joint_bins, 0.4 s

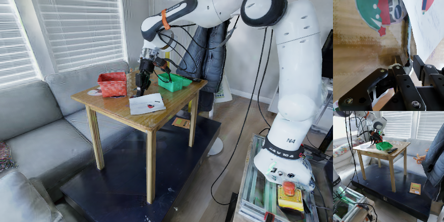R joints -15 25 14 -96 31 110 -24, 634 101 20, -10 58 -81, -13 80 59, 22. Camera 141 687 375, 43 -74 -51, -86 -51 2

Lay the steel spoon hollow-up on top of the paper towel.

130 128 130 129 128 129 131 67
